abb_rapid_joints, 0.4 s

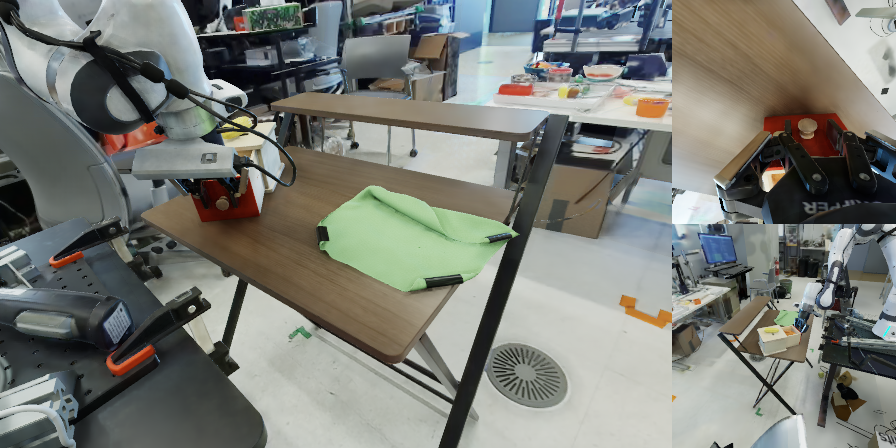R joints -20 39 26 -135 -10 181 -39, 519 139 49, 16 28 -95, -75 66 7, 49. Camera 295 -458 342, 54 66 -52, 73 -68 -10
MoveAbsJ [-19.5,38.8,25.6,-135.2,-10.0,181.4,-38.9], vmax, fine, tool0;
g_MoveTo 48.6;

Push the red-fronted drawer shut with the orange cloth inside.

MoveAbsJ [-19.5,38.9,25.5,-135.1,-10.0,181.4,-38.9], vmax, fine, tool0;
g_MoveTo 8.4;
